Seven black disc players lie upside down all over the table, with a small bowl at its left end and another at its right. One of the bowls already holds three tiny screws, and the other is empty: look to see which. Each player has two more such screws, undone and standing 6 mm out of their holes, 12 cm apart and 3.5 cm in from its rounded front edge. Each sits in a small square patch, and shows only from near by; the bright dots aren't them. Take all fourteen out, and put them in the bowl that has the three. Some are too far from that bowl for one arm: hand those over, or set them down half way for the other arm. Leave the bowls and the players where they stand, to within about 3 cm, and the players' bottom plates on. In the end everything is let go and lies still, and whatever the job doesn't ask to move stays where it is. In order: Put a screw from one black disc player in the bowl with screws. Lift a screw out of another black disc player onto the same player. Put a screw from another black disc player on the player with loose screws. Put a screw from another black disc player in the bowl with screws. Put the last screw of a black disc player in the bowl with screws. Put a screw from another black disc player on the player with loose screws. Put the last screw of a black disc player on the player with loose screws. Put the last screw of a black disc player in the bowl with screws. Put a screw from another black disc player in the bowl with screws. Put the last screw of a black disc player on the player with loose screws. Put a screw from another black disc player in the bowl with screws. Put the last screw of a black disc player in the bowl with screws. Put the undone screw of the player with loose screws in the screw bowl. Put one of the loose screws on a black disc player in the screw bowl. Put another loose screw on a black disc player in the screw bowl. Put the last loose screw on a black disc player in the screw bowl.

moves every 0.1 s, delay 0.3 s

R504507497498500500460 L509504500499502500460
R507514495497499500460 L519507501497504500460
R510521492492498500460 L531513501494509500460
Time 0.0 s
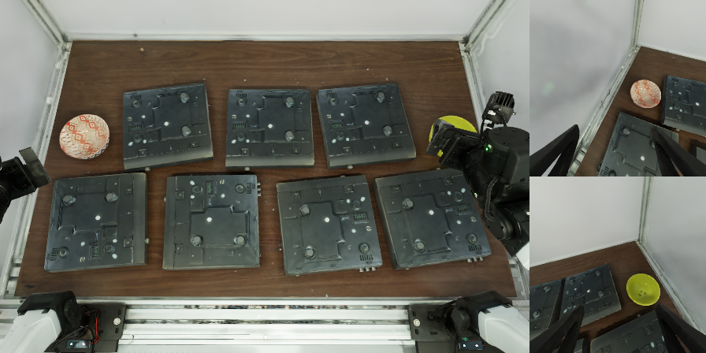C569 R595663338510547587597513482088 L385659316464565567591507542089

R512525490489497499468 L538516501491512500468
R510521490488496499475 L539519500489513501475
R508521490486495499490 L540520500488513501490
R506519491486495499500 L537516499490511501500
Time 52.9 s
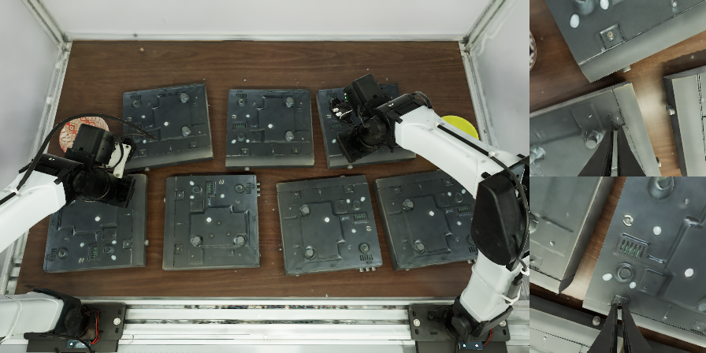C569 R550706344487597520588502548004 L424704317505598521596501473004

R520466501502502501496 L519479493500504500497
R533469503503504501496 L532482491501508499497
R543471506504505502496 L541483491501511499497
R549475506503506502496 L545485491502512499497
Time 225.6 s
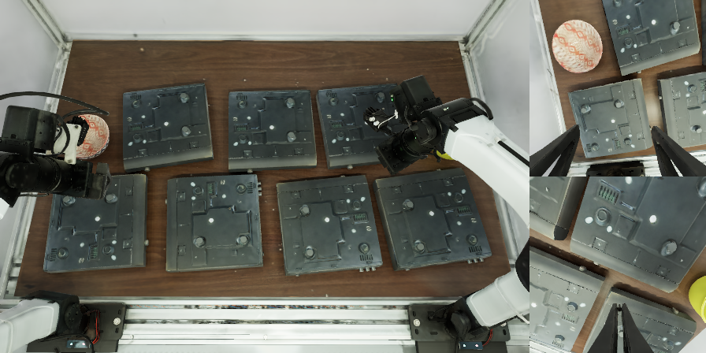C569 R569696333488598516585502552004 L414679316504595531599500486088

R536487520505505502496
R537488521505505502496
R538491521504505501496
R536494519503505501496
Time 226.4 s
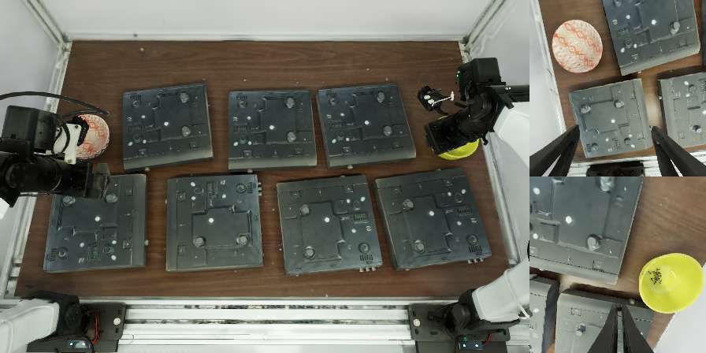C569 R595694344491597521594502535004 L414679316504595531599500486088

R531511515503505501496
R527515515503505501496
R518510514504503501496
R511511513505503501496
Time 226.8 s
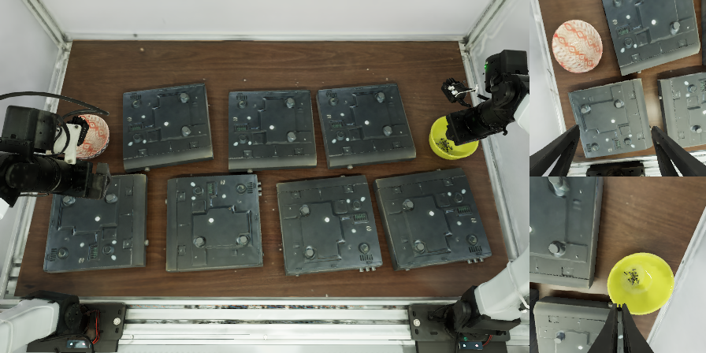C569 R607696349492598520596502527004 L414679316504595531599500486088

R505511511505503501496
R503512510505504501496
R503514506504505501496
R503512506503505501496
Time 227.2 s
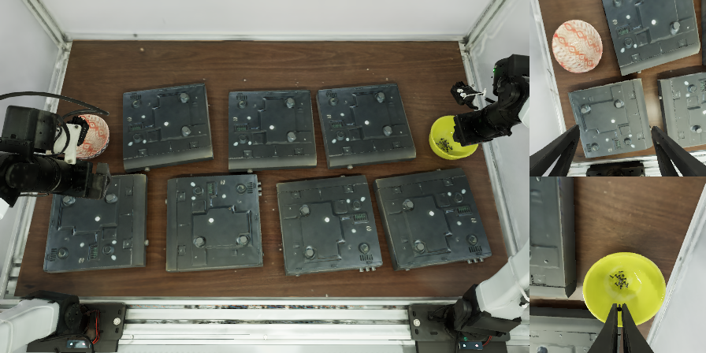C569 R613702351493598520598502522004 L414679316504595531599500486088

R503509505504505500496
R503507506504505500496
R503507504503505500496
R503507505503504500496
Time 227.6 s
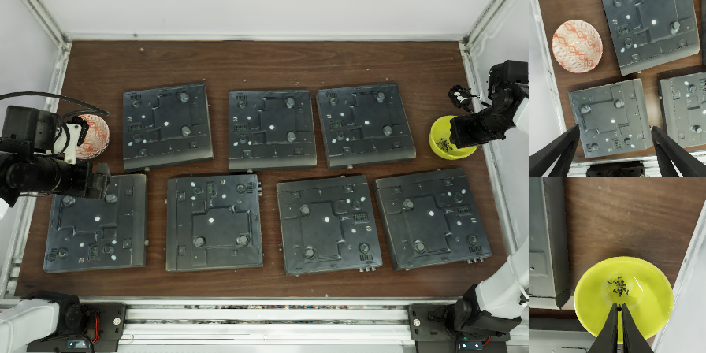C569 R614706352493598521598502520004 L414679316504595531599500486088

R503507504503504500496
R503505503503503500496
R503502503503503499496
R503499504503502499496
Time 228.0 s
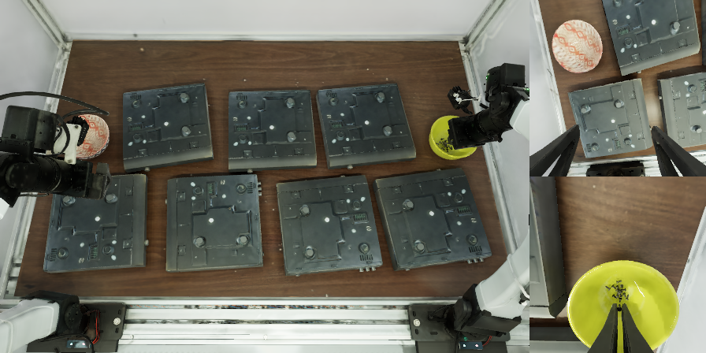C569 R614709352494597522599503517004 L414679316504595531599500486088

R503499503502502499496
R502499502
R502499502
R502499502
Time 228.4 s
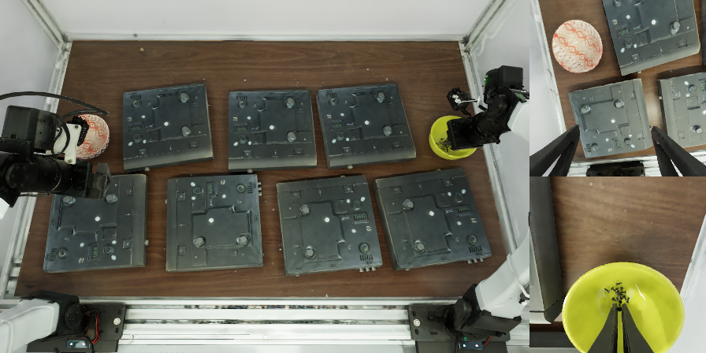C569 R614710352494597523599503516004 L414679316504595531599500486088

R501499501
R501499501
R501498500
R501497501
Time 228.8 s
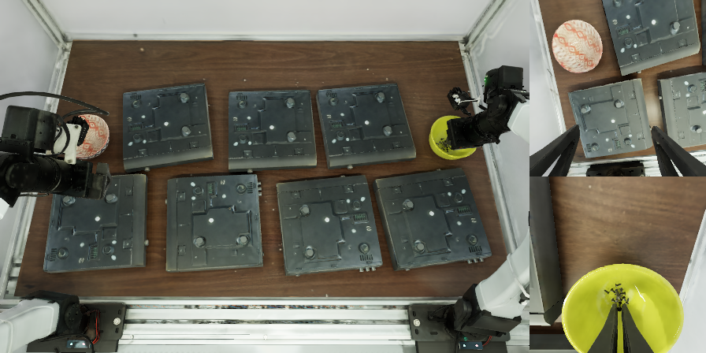C569 R614710353494597523599503515004 L414679316504595531599500486088

R501498500
R501498500
R501498500
R500498500
R500498500501500500514
R500498500501500500514
R500498500501500500513
R500497501
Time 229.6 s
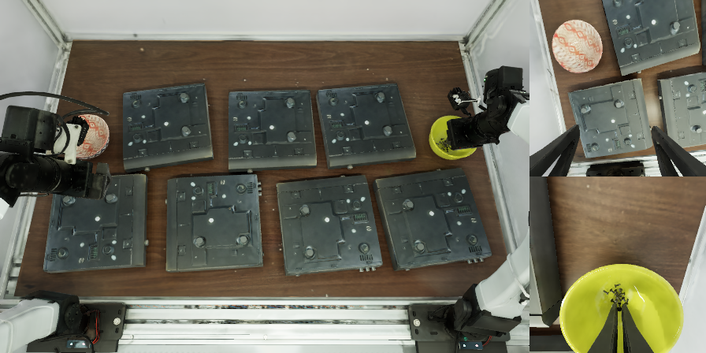C569 R614711353494597524599502514004 L414679316504595531599500486088

R500496501
R500496501
R500485501
R500473501
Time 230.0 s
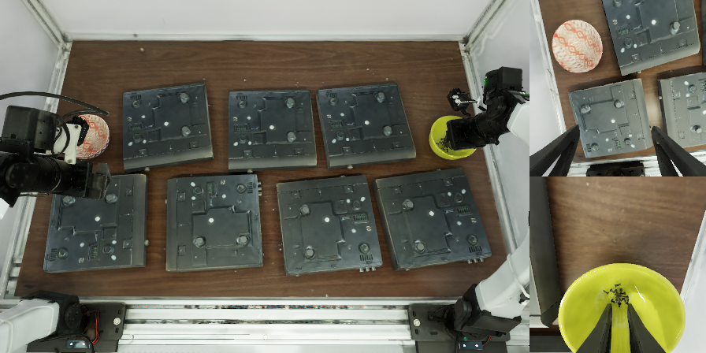C569 R614711353494597523599502514017 L414679316504595531599500486088

R498464500501499500500
R496458501501497500500
R484461495500494501500
R473467489499491501500
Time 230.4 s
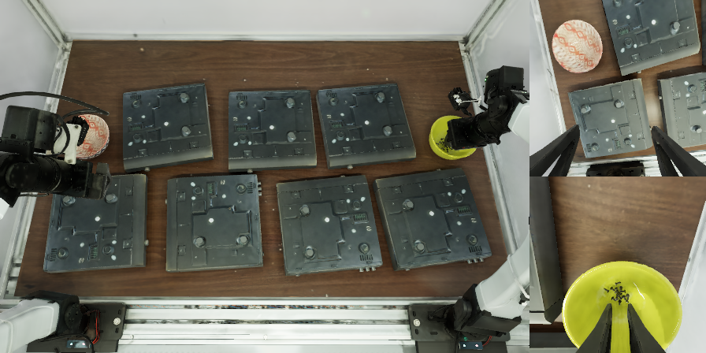C569 R614709353494597524599502514017 L414679316504595531599500486088

R461478483498489501500
R451485482498488501500
R450491481498488501500
R451499479497489501500
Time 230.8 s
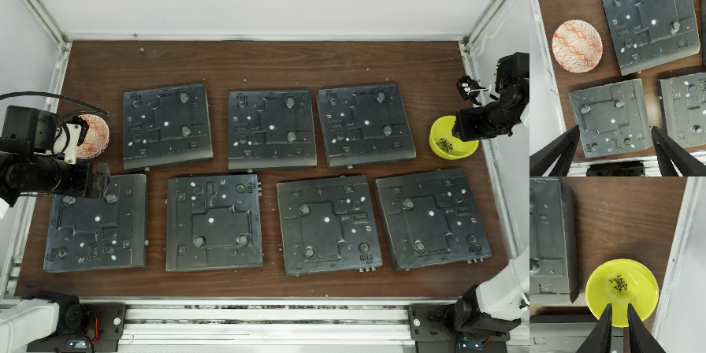C569 R612698352494596526599501516017 L414679316504595531599500486088

R453502479497491501500
R455503480497492501500
R454501482498492501500
R455500483499492500500
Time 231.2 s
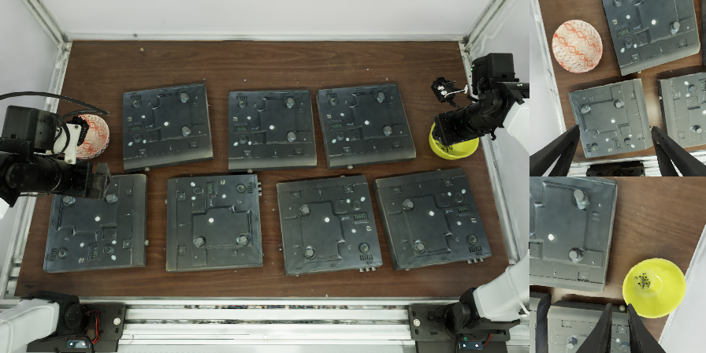C569 R597694348491596526596501529017 L414679316504595531599500486088

R457500484500492500500
R456501484500492500500
R456501485501493500500
R457501487501493500500
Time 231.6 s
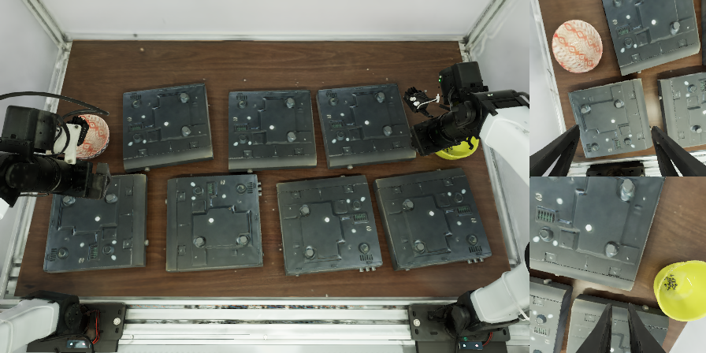C569 R584695342488597523592503538017 L414679316504595531599500486088

R456501486501493500500
R456500487501493501500
R458500487501493500500
R457501486501493500500
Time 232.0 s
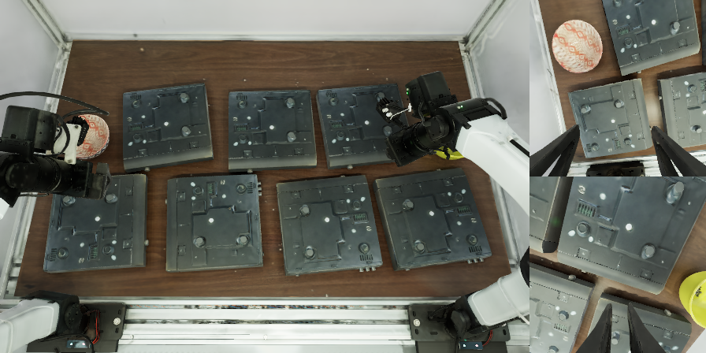C569 R570695337486597522589503546017 L414679316504595531599500486088

R456501486501493500500
R456501487500493500500
R455501488500493500500
R454502490500493500500
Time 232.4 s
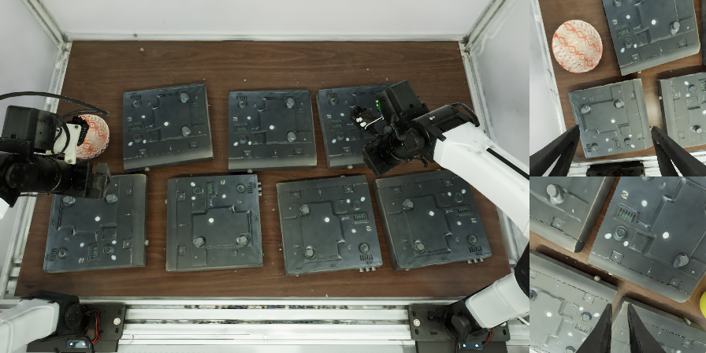C569 R556695331483596521583503555017 L414679316504595531599500486088

R455505490500493499500
R455508488499492499500
R454507488499492499500
R455506489500493499500
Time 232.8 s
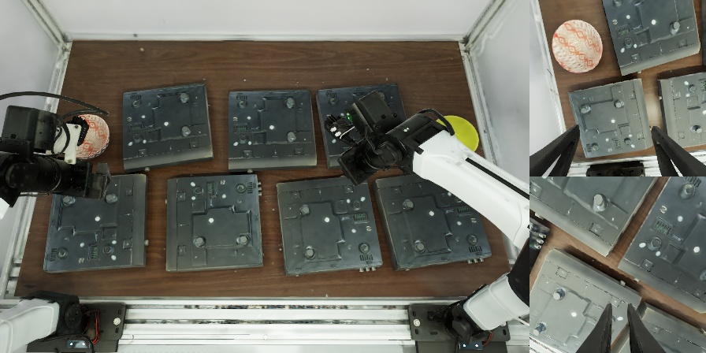C569 R544694327480596521579503561017 L414679316504595531599500486088

R453506488500493499500
R454507486500492498500
R455507487499493498500
R456508486499492498500
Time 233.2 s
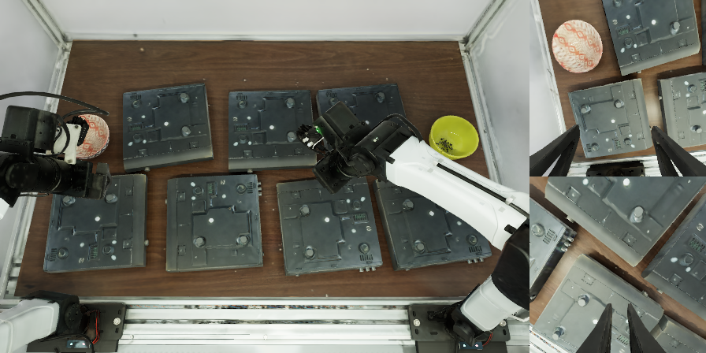C569 R531694323478596520573503568017 L414679316504595531599500486088

R456509485499492497500
R459509484499492497500
R457510482498492497500
R458510482498492496500
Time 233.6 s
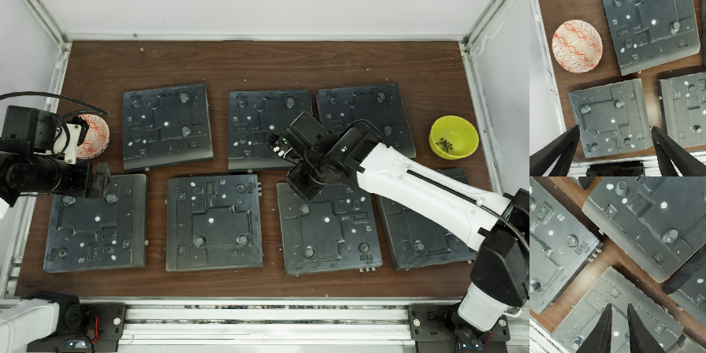C569 R517694319475595519567503574017 L414679316504595531599500486088

R459510483498492496500
R459512481499492496500
R461513480498492496500
R463513481498492496500
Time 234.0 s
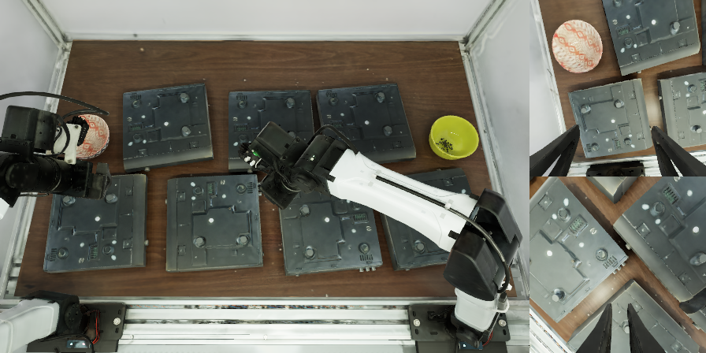C569 R503694315472595517560503580017 L414679316504595531599500486088

R473513485498494496500
R480515487498494495500
R484517487498494495500
R483516488499494496500
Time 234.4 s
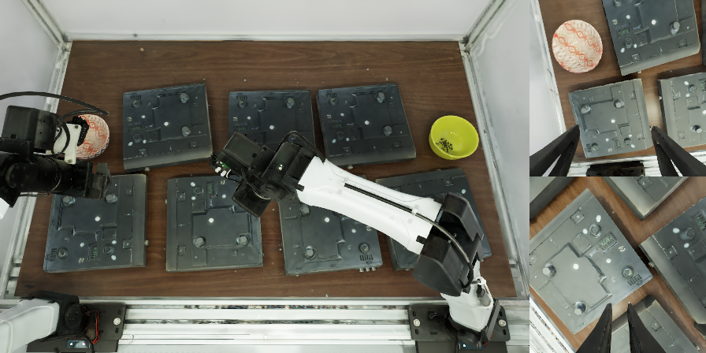C569 R489694311470594515553503585017 L414679316504595531599500486088

R484517487499493496500
R486516487499493496500
R490514490499494496500
R492516492499494496500
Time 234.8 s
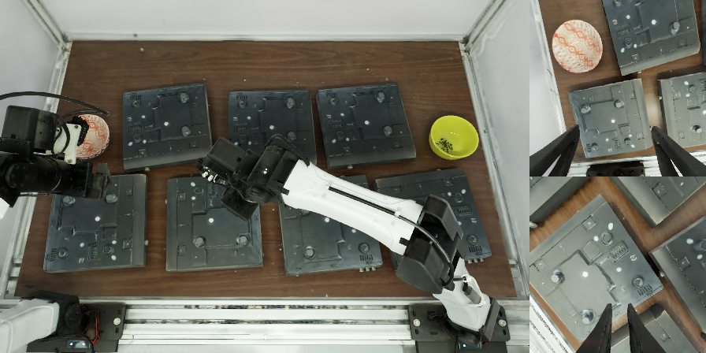C569 R485696309470594514551503586017 L414679316504595531599500486088

R494518492499495496500
R494520492499494496500
R493521491499494496500
R492520491499494497500
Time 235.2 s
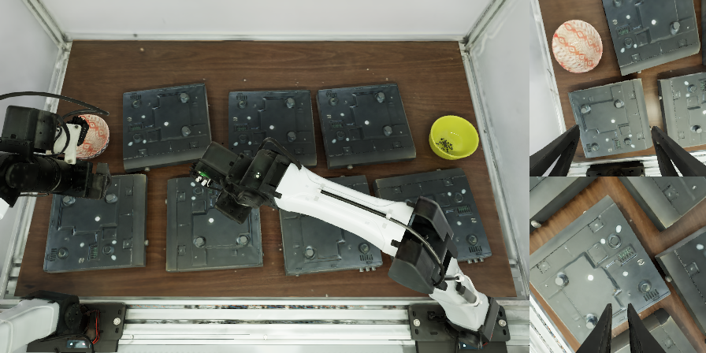C569 R483697308470595514549503587017 L414679316504595531599500486088

R492517492499495498500
R493514492499495498500
R493512493500496499500
R493512493499496498500
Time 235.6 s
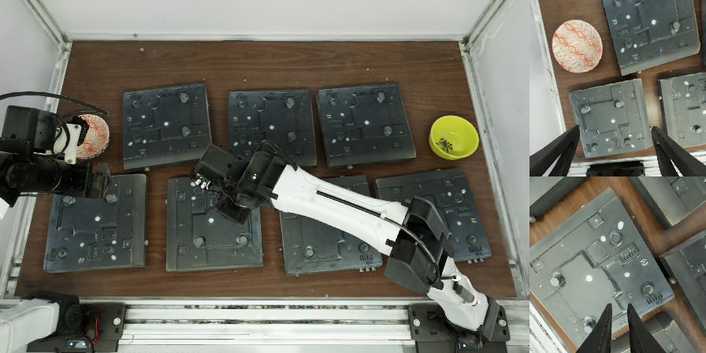C569 R483699308472595513547502588017 L414679316504595531599500486088

R493513493499496498500
R494512494499496498500
R498508495499497499500
R499501498
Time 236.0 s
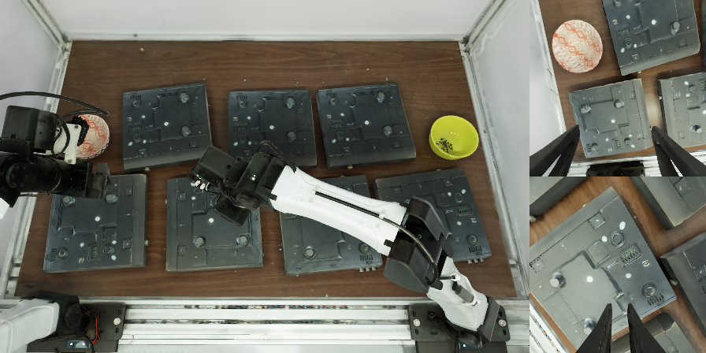C569 R482700307472595513546502589017 L414679316504595531599500486088

R500496500
R500496501
R500496501
R500496501
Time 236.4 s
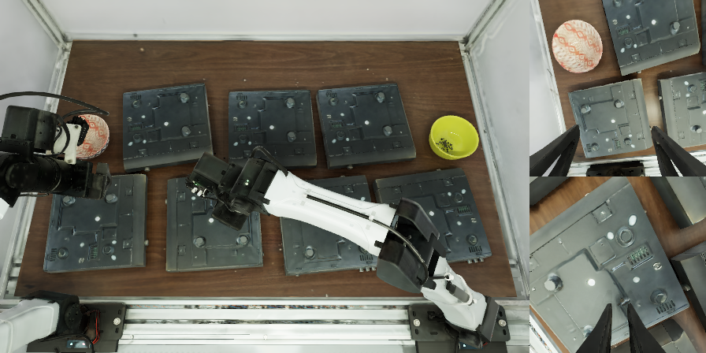C569 R481704306474596511543501590017 L414679316504595531599500486088

R500496501
R500497501
R500497501
R501497501
R501497501
R502501501
R503505501
R503507502
R502503503
R500500504
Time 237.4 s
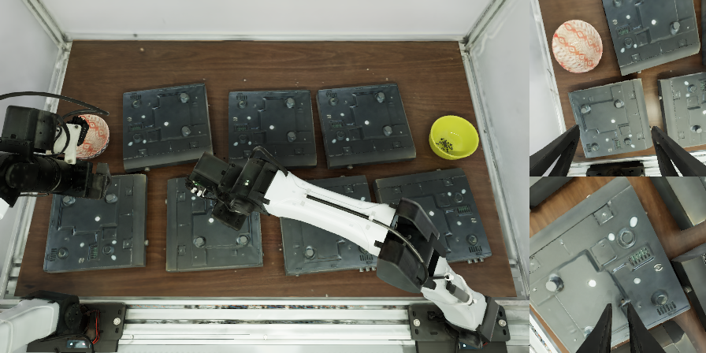C569 R481704306473596511543502590017 L414679316504595531599500486088

R500502504
R501504503
R501501503
R501501503
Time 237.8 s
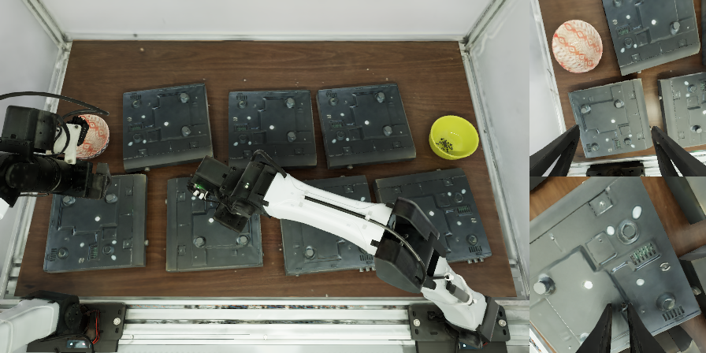C569 R482707305474596510543502590017 L414679316504595531599500486088

R501501503
R502501503
R502501503
R503501502
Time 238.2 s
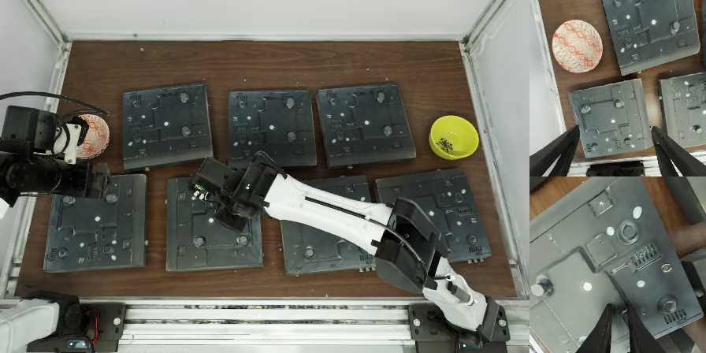C569 R481708305473596511543502590017 L414679316504595531599500486088

R503501502
R503501502
R503501502
R502501502
R502501501
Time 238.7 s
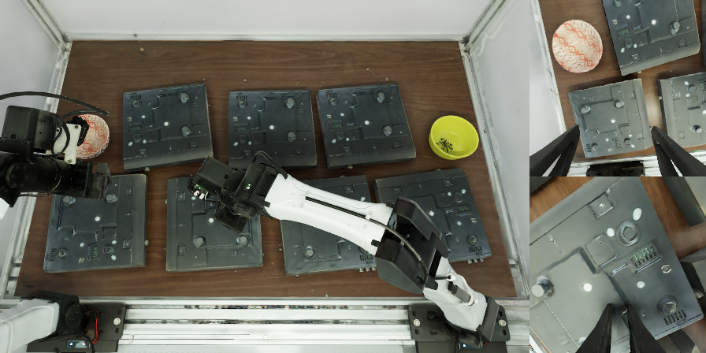C569 R481708306472595511543502590017 L414679316504595531599500486088

R502501501
hold
hold
hold
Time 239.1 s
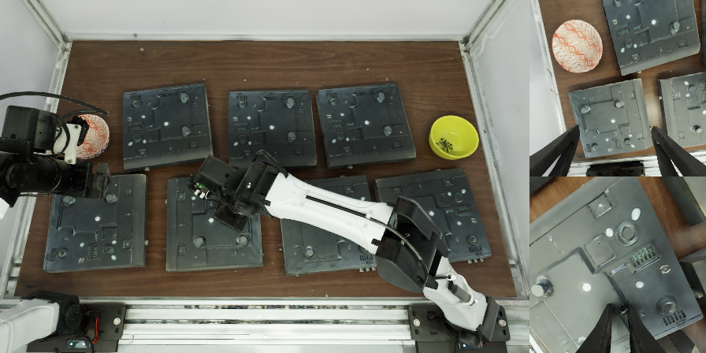C569 R481708306472595510543503590017 L414679316504595531599500486088

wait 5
R501499500500500499482
R500498500500500499482
R500498499500500499492
R498498499
R497498499
R497498499
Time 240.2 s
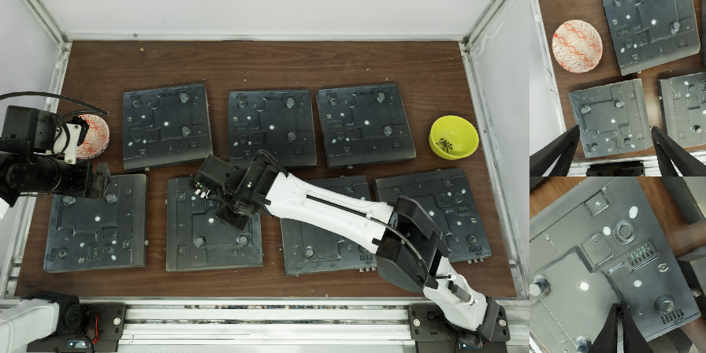C569 R482708306473596511543502590004 L414679316504595531599500486088

R496498499
R495498500
R495498500
R495499499
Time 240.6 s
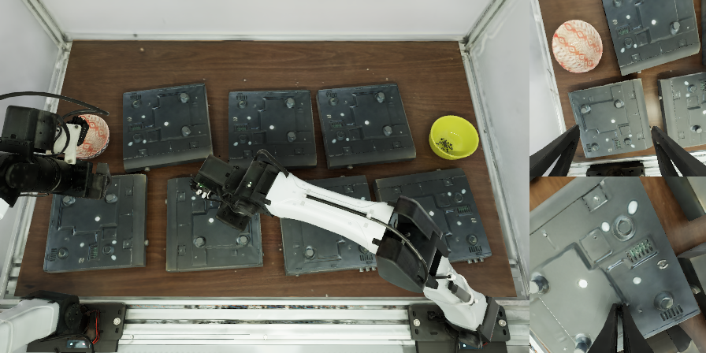C569 R483708306474596511543502590004 L414679316504595531599500486088

R497502499
R499504499
R500504500
R500504499
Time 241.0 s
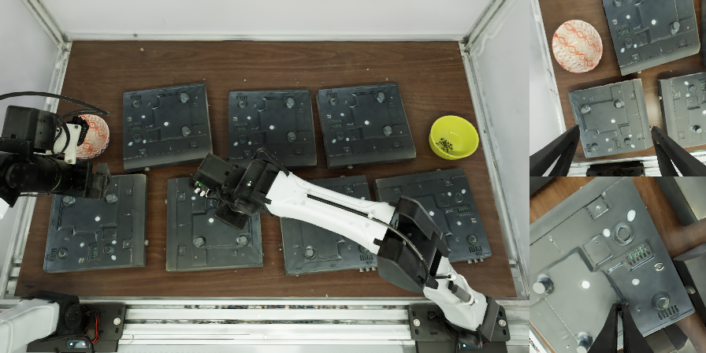C569 R482706307473596511543502590004 L414679316504595531599500486088

R500504500
R500492500
R500480500
R500470500
R502467499
R505475497
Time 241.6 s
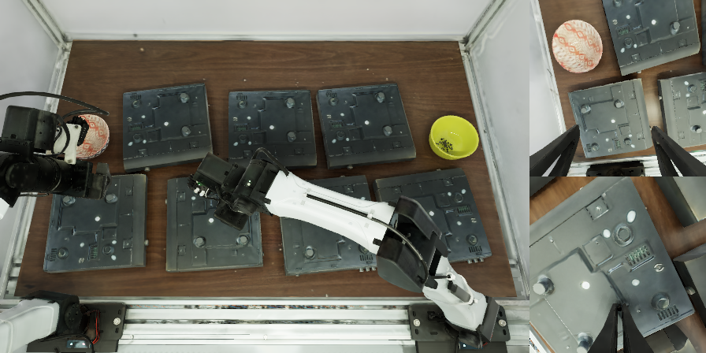C569 R481706307473596511543502590004 L414679316504595531599500486088

R508483496498500497496
R517491499498501496496
R525495503498502497496
R536497507498505497496
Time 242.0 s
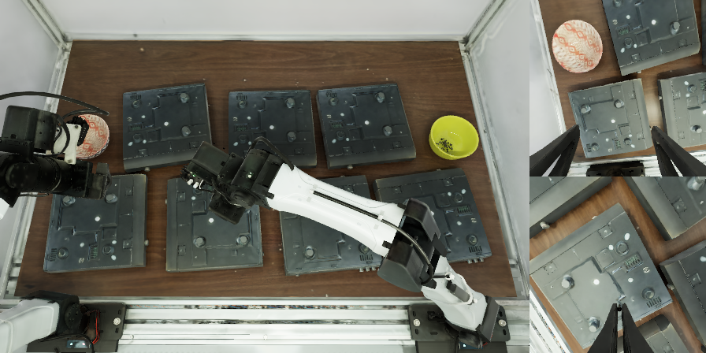C569 R480695307470594513543502590004 L414679316504595531599500486088

R544491512499508499496
R543476519502509504496
R540469521504509508496
R534471519504508508496
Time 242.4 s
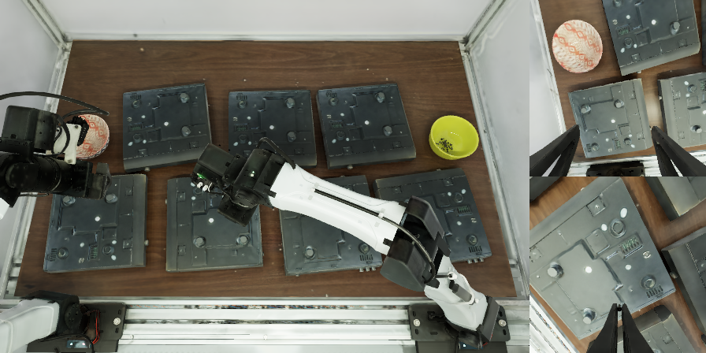C569 R488700307479597509545502589004 L414679316504595531599500486088

R535478518504508507496
R536483517503508506496
R536487514502507504496
R537485516502508505496
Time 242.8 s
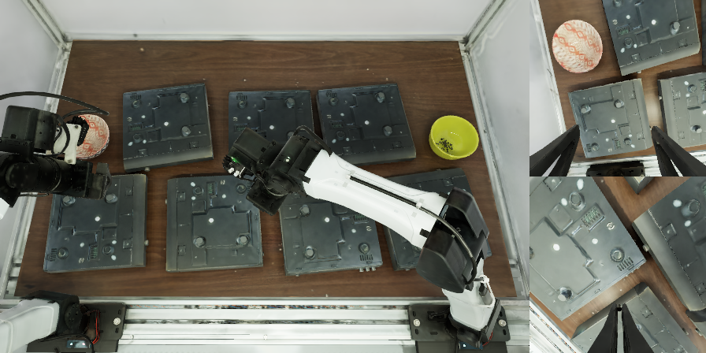C569 R501696312479597511553502584004 L414679316504595531599500486088

R537484516503508505496
R536485514503507505496
R537485514503506505496
R537485514503506505496
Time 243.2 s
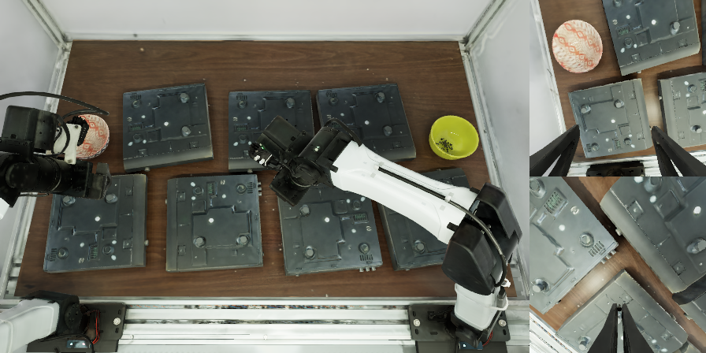C569 R514696317480597513561502579004 L414679316504595531599500486088

R536487512502506504496
R538488513502506504496
R539489513502506504496
R537490511502505503496
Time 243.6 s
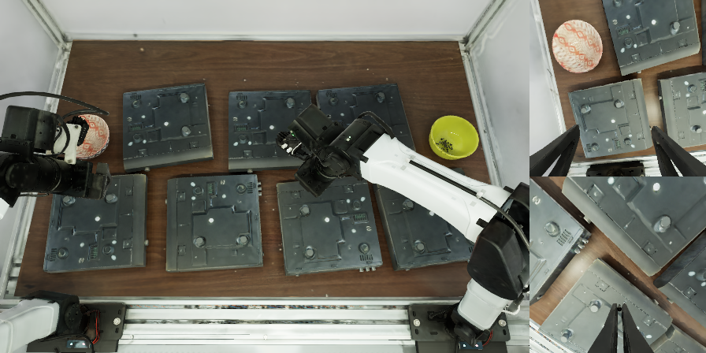C569 R526695322481597516568501573004 L414679316504595531599500486088

R537489511502505504496
R537489511502505504496
R536490509502505504496
R538491510502505503496
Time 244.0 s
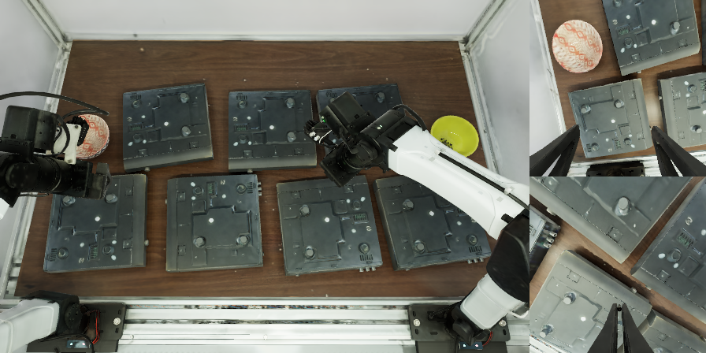C569 R539695327484597518575501566004 L414679316504595531599500486088

R538491510502505503496
R535492509501504503496
R536492510501505504496
R537492509501505503496
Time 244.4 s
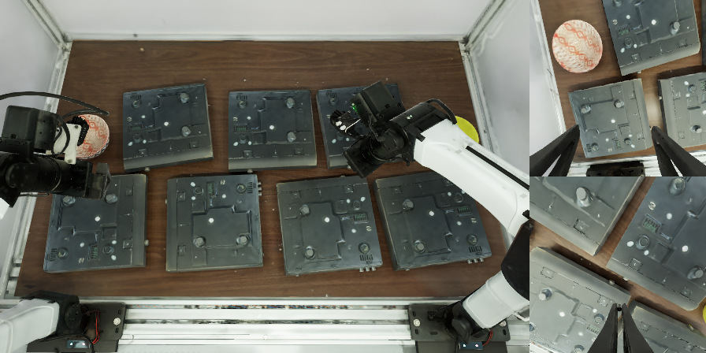C569 R552694332485597519580500560004 L414679316504595531599500486088

R535492507501504503496
R537492507501505503496
R538492506501505503496
R536493505501504503496
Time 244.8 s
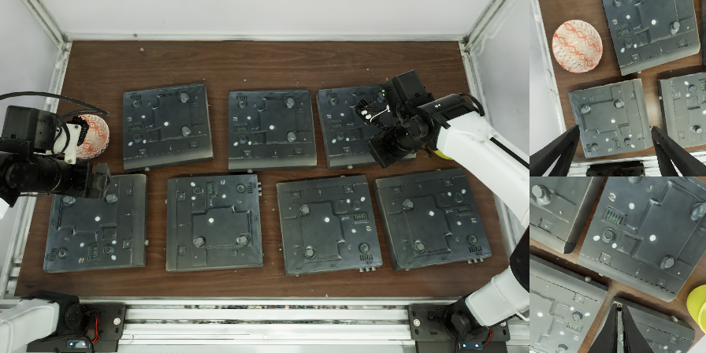C569 R564694337487597520585501553004 L414679316504595531599500486088

R537493506501504503496
R537493506501504503496
R534493506501504503496
R535493508500505502496
